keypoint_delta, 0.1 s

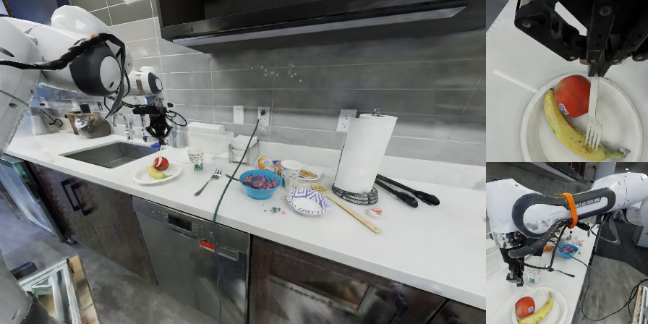R -423 253 828, 3 99 -10, 100 -3 4, 8. Camera 402, 0 40 92, 100 -1 0

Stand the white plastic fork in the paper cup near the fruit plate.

R526470477522500495506498495
